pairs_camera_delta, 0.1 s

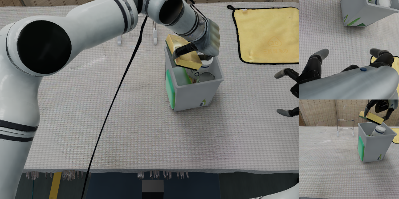R 350 -15 716, -47 3 88, -4 -100 2, 80, tips 15 75 142, 10 147 155, -3 82 89, -22 83 86, -36 84 76. L 99 -117 728, -46 33 83, 88 1 48, 58, tips -4 83 134, 11 133 148, 17 78 85, 32 81 77, 49 80 70. Camera 849, -2 -45 -89

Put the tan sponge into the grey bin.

R: position x=+0 y=+0 z=+0 rotation rx=+0.0 ry=+0.0 rz=+0.0 grip=+5 thumb thumb_x=+0 thumb_y=+0 thumb_z=+0 index index_x=+0 index_y=-1 index_z=+0 ring ring_x=+0 ring_y=+0 ring_z=+0 little little_x=+0 little_y=+0 little_z=+0 | L: position x=+18 y=+8 z=+3 rotation rx=-1.0 ry=+0.3 rz=+1.4 grip=-21 thumb thumb_x=+0 thumb_y=+0 thumb_z=+0 index index_x=+0 index_y=+0 index_z=+0
